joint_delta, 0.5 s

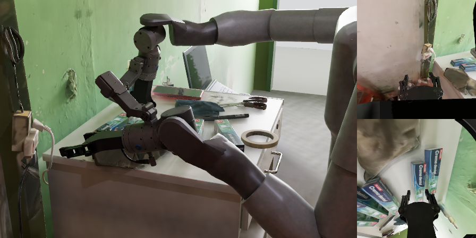R joints 83 17 -84 -53 -15 47 79, 603 -159 56, 24 -14 -96, 95 -16 26, 52. L joints -11 10 0 -116 -11 54 -5, 570 226 146, 94 -13 -30, -14 -99 0, 72. Camera 76 1012 572, 30 -88 -38, -94 -33 0

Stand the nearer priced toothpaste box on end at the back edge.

R543445374594618480462499
